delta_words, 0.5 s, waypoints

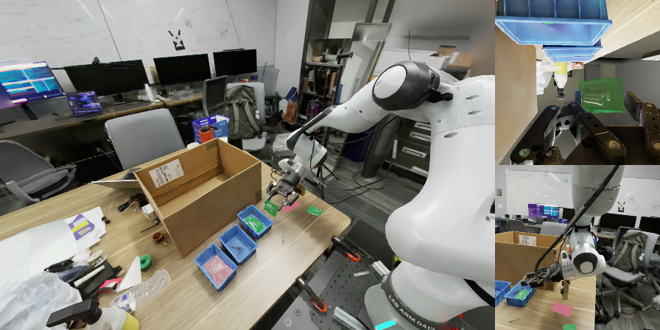R 74 588 513, -62 30 -72, 76 -2 -65, 55. Camera 738, -3 59 81, 100 5 0

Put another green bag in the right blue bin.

R left 21 down 4 away 3 tipaway 19 tipright 19 close 39
